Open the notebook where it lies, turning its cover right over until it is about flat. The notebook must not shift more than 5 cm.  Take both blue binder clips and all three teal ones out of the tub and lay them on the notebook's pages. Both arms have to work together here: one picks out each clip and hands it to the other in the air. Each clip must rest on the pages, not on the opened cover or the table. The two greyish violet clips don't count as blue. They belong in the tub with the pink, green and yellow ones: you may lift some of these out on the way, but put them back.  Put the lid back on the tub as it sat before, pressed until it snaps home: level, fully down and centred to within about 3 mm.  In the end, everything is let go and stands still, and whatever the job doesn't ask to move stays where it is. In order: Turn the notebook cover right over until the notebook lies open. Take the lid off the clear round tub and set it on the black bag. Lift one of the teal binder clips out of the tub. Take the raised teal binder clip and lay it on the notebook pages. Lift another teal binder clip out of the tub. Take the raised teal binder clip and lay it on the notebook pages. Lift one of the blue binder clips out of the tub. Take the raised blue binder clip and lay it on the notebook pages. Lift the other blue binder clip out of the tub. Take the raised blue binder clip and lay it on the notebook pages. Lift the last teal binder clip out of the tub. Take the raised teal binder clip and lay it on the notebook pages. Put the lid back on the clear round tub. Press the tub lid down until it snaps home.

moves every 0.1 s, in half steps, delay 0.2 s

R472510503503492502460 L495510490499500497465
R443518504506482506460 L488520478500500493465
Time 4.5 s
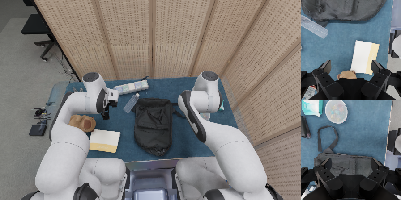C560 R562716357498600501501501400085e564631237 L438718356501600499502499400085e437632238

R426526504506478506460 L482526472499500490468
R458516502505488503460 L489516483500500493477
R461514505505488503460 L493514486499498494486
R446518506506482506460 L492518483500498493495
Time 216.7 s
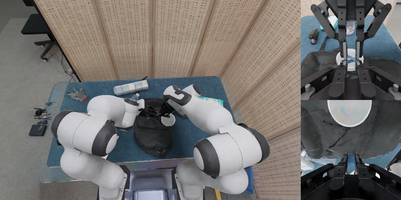C560 R516747367443582497504499400016e560624276 L514753367582557503503500400016e446626293

R500500500500500500520
R503500502502500501512
R502500504 L502502494
L499502497
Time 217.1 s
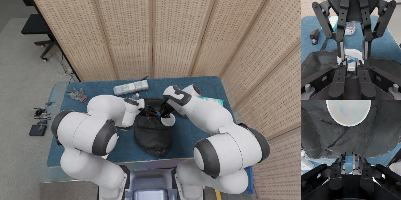C560 R516747367443582497504499400036e560624276 L514753368582557503504500400016e446626293

hold
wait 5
R527486503500500496500
R554472504501500491500
R564464504498500492500
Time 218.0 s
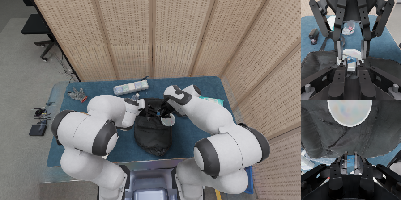C560 R517747368443582497505500400037e561624275 L514753368582557503504500400016e446626293

R559492500499500487500 L474490495500498504490
R559526505500500481500 L448480492497498508490
R562540507500500478500 L430472486496498507490
R538522503499500487500 L458482492
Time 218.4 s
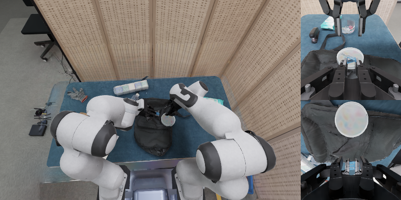C560 R530745369451587498504500400037e562623272 L509751367580560504505500400016e444626290

R542518506499500487500 L462502485495498508490
R552524508501500484500 L453510481492496519490
R570536510500500478500 L433508475490494522490
R542524506500500486500 L458498484494496513490
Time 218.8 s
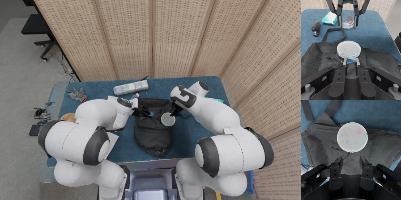C560 R540750371461592498504500400037e562624275 L499751364575566503507497400016e440624283

R537520505500500486500 L458506484494498513490
R551524507501500484500 L449510483491496518490
R569536507500500478500 L431508474490494522490
R543524504499500487500 L459500483495496511490
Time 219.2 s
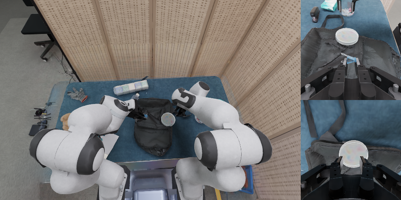C560 R550756372472596499504500400037e562624280 L488752361566575501511492401016e437624276

R536518507501500487500 L461504482494496513490
R549522508501500484500 L450510482491496518490
R571536508500502478500 L429508478490496522490
R544526505499500487500 L458500484495496511490
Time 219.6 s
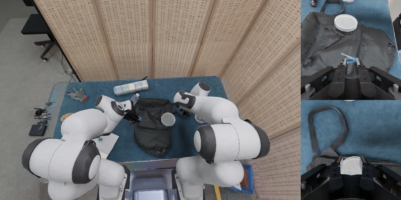C560 R561761374483599500505500400037e563624285 L477753357557582500515489402016e435624270

R538518508501500487500 L461504482494496513490
R548522507502500482500 L451508480491496518490
R570536510501500477500 L430510476490494522490
R544526505500500486500 L458502484492496512490
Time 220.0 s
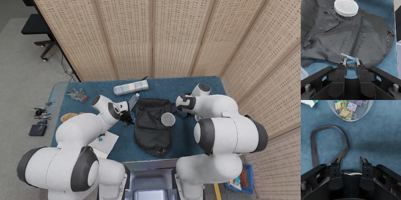C560 R571766376494600500505500400037e564625290 L467754354547588498520487403016e435624264

R514504504 L460504481494498513490
R496492500 L446508480491496518490
R498496496 L428508475490494522490
L432506473489494521490
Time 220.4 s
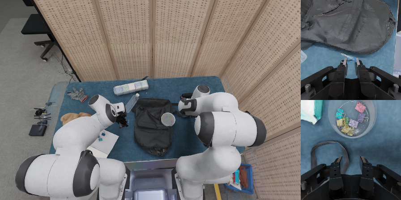C560 R577770377500600500505500400037e565627294 L456756350536593495525485404016e436624260

L435506475490494522490
L433508475490496522490
L433508475490494522490
L434508474490494522490
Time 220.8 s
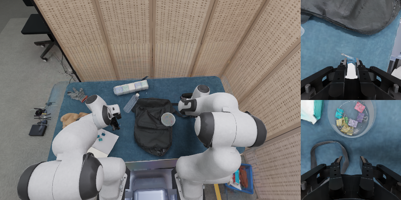C560 R577770376500600500505500400037e565626294 L441757345521597490531483406016e439625257

L433506475490494522490
L432506473489494521490
L431508474489494521490
L431508477490494522490
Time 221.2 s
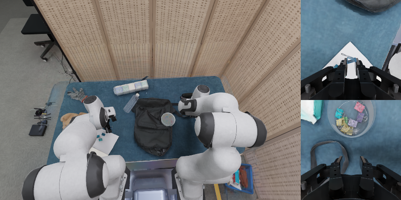C560 R576770376500600500505500400037e565626294 L427759340506598484538483409016e443625257

L433510478490496522490
L433510478490496522490
L433510478490494522490
L432516480489494524490
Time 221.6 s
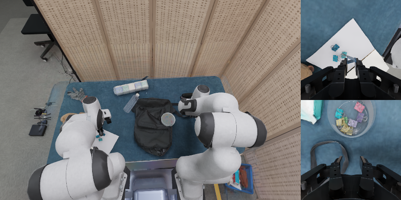C560 R576770376500600500505500400037e565626294 L413760335491597477544483412016e445625261

L435522479489494524490
L448524485491494521490
L457536489496496514490
L463548490496498509490
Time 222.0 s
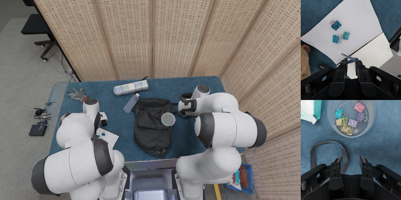C560 R576770376500600500505500400037e565626294 L400764330477592469551485415016e444624270

L467556488496498507490
L479550496
L491538503
L497534501
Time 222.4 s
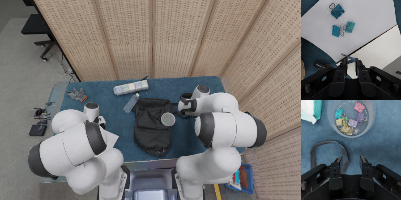C560 R576770376500600500505500400037e565626294 L394774328472590467553486416016e437624281

L496528500
L494522501
L494518501
L498518499
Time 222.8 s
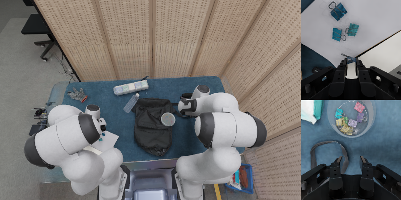C560 R576770376500600500505500400037e565626294 L394780329472590467553486416016e431625288

L497516498
L496516500
L496516500
L497512501
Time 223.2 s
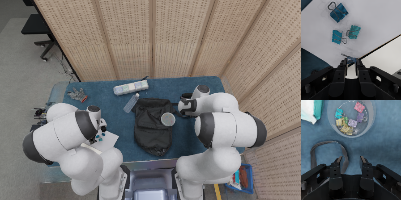C560 R576770376500600500505500400037e565626294 L393782328472590467553486416016e428626291

L497506501
hold
hold
hold
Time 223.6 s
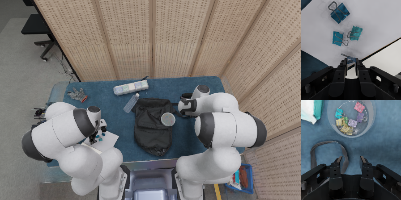C560 R576770376500600500505500400037e565626294 L393784329472590467553486416016e426627293

hold
hold
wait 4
R519500503509510494473 L500500500500500500518
R540500504517518485473 L500500500500500500518
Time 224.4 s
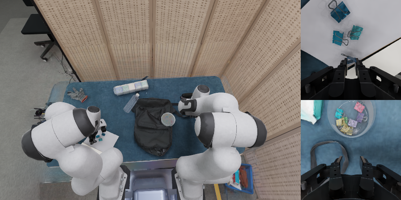C560 R576770376500600500505500400037e566626293 L393784328472590467553486416016e426627293

R551502502520518480477 L500500500500500500518
R548504500520518480486 L500500500500500500510
R546500506522520481500 L500488500
R547502504522520481500 L500476500
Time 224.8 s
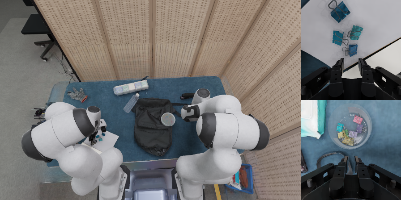C560 R585769377513598512492513401010e567626292 L393784328472590467553486416034e427626292

R546504506519518481500 L501448498
R546504511519518481500 L505430496
R531504508513512487500 L505444496
R532518509512510489500 L505454496
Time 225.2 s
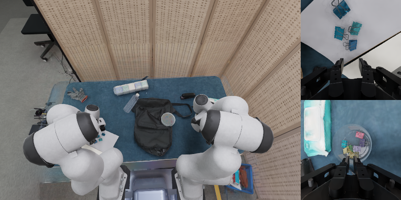C560 R595769378528593523481529406010e570627294 L392775329472590467553486416034e433625286

R536530514512512489500 L505458496
R531528515510508492500 L503462499
R513528513 L502482497
R507524512 L503506495
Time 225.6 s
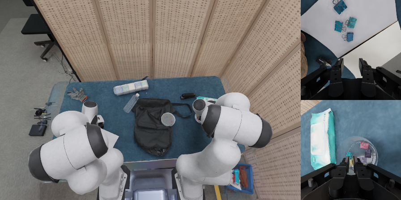C560 R602774379537589527476537410010e573629300 L392766329471590467553487416034e440624276

R512532510 L501504498
R510530511
R506520509
R504516505
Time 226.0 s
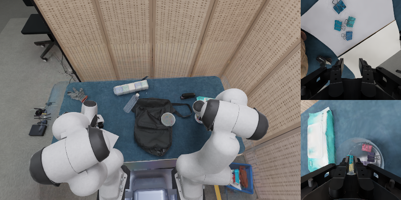C560 R604779381537589528476538411010e574632307 L393766329472590467553486416034e442624274

R507516504
R506516506
R506516506
R503514507
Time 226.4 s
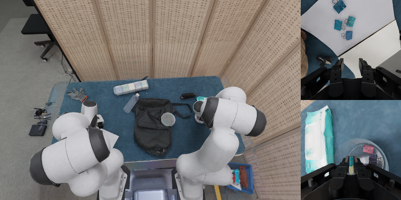C560 R605781382537589528476538411010e575634310 L393766328472590467553486416034e442624274

R501510503
R499504502
hold
hold
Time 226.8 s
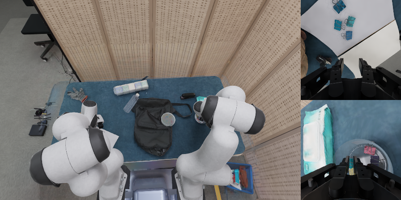C560 R606783383537589528476538411010e576635312 L393766328472590467553486416034e442624274

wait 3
R502506501
R502508504
R502510504
R502508504
R503508502
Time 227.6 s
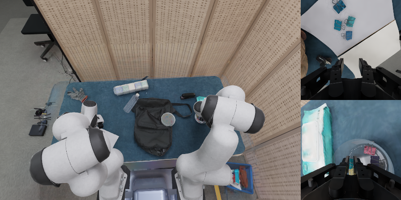C560 R606784383537589528476538410010e576636313 L393766328472590467553486416034e442624274

R505508503
R502508504
R502508504
R501506503
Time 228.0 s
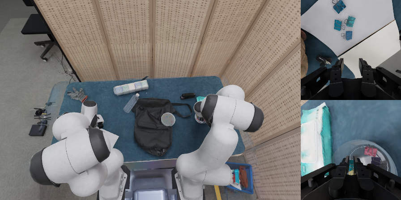C560 R607785384537589528476538411010e577637315 L393766328472590467553486416034e442624274

R502506501
R500500500
hold
hold
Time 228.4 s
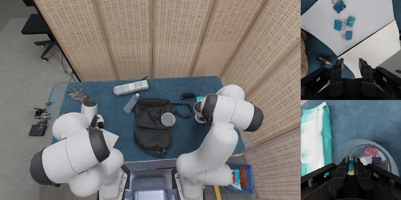C560 R607786384537589528476538411010e577637315 L393766328472590467553486416034e442624274

hold
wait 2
R500502496501512506500
R504502491504524512500
R505502489504530512500
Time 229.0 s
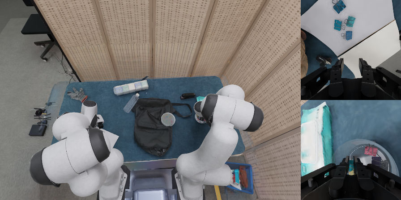C560 R607786384536589527472538412010e577637315 L393766328472590467553486416034e442624274

R508504488501530510500
R504504491498530503500
R505502489494532501500
R504500486494532501500
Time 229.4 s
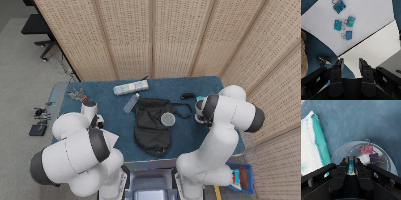C560 R608786383535591521451537421010e577637314 L393766328472590467553486416034e442624274

R503500485494530506500
R503500485495528508500
R501500487495528511500
R497500486497518519500
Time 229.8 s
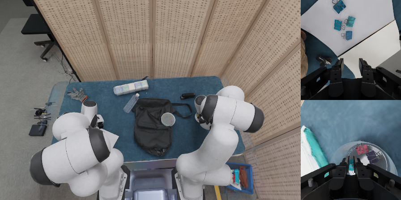C560 R609786381535593510433533434010e577636313 L393766328472590467553486416034e442624274

R491500485500506529500
R493502488500500522500
R495502492500500507500
R493502500
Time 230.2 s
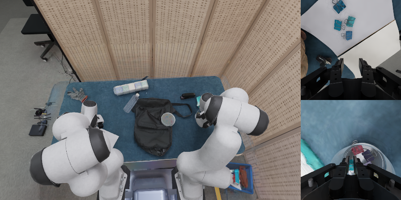C560 R609786378521597508423521439010e579635311 L393766328472590467553486416034e442624274

R496502500
R500500500
hold
hold
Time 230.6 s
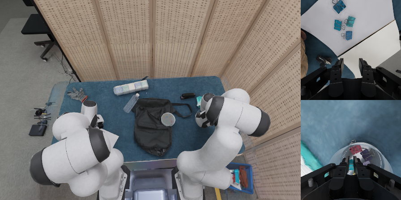C560 R608786379522597507423522440010e580635311 L393766328472590467553486416034e442624274

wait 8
R500500500512504503500
R503502499523508505500
R505506496515516503500
R507508497498524499500
R501504506499526494500
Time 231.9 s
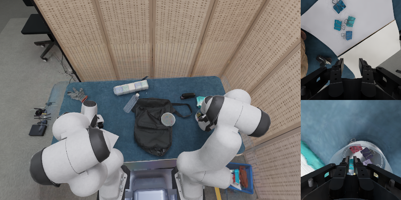C560 R609786378520597516418525448010e580635311 L393766328472590467553486416034e442624274

R500502504510524495500
R501502498509512497500
R504502498
hold
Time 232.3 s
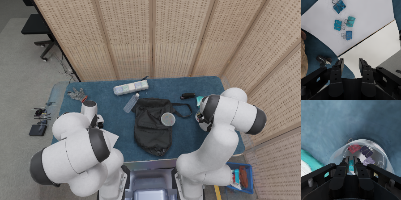C560 R608786379525596515412529462010e578636313 L393766328472590467553486416034e442624274

R501500498
R500500500
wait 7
R501500498
R503500495
R504500493
R505502492
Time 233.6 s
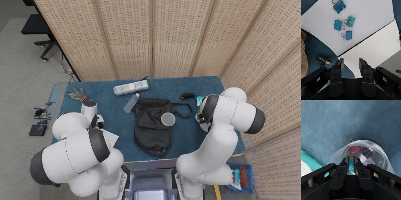C560 R609786379525596514412529462010e577636313 L393766328472590467553486416034e442624274

R504502493
R503500495
hold
hold
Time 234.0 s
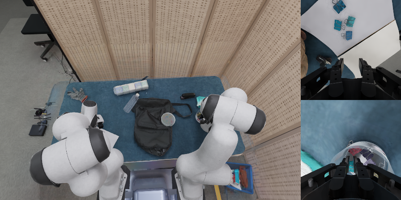C560 R609786378525596515412529462010e577636313 L393766328472590467553486416034e442624274

R500500500
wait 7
R495480497500500500518
R490462493500500500518
R489456495498490499514
R492468497496480495505
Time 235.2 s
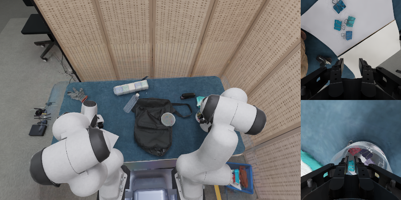C560 R608783378525596514412529462023e577634311 L393766328472590467553486416034e442624274

R497490501494472494500
R498498503494466494500
R500498504494466494500
R501498506494466494500
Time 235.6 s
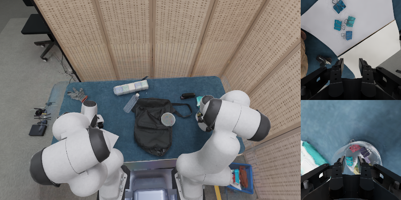C560 R607780377527595515423530443028e576632305 L393766328472590467553486416034e442624274

R500498507493464493500
R500498507493464493500
R500498507493466493500
R500500504493466493500
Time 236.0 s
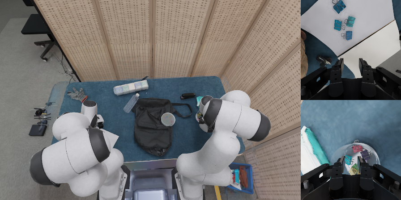C560 R607779378528595516443530424028e576632306 L393766328472590467553486416034e442624274

R500500504493466493500
R500500504495466492500
R500498507495464492500
R500498507494464494500
